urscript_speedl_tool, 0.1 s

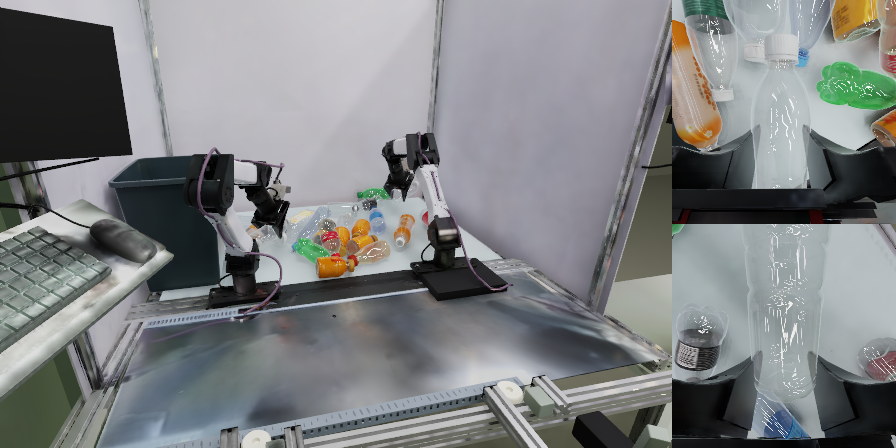R 264 523 1625, 27 85 45, 84 2 -54, 55. L -217 499 1190, 24 81 53, 91 1 -42, 51. Camera 608, -1 37 93, 100 2 0

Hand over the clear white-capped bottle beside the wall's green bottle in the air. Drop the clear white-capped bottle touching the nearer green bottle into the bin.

speedl(in_tool([0.015, -0.004, -0.024, 0.00, 0.04, 0.00]), a=5) # right
rq_move(211) # right
speedl(in_tool([0.034, -0.005, -0.042, 0.03, 0.05, 0.02]), a=5) # left
rq_move(223) # left
